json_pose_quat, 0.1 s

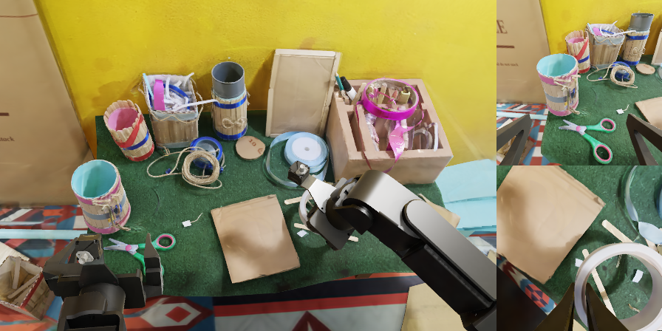R 482 -93 65, 23 24 -94, 73 -68 1, 11. L 439 232 138, 93 0 -35, -1 -100 -1, 99. Camera 184 93 738, 53 -10 -84, -10 -99 6
{"right": {"position": [0.482, -0.093, 0.065], "rotation": [0.064, -0.903, -0.395, -0.155], "gripper": 0.011}, "left": {"position": [0.439, 0.232, 0.138], "rotation": [0.003, -0.823, 0.005, -0.568], "gripper": 0.099}}

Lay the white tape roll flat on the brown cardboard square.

{"right": {"position": [0.472, -0.050, 0.068], "rotation": [0.076, -0.896, -0.409, -0.158], "gripper": 0.000}}
